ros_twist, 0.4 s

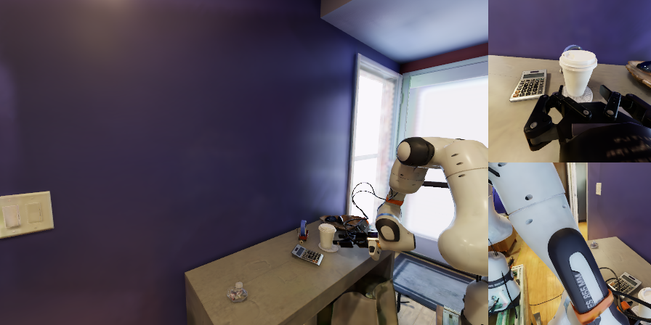R 503 -353 64, 95 3 -32, 3 -100 -1, 88. Camera 135 740 636, 70 -71 -13, -71 -70 -1

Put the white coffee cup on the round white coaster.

twist: {linear: {x: -0.081, y: -0.004, z: 0.099}, angular: {x: 0.00, y: 0.00, z: 0.00}}
gripper: {position: 0.088}
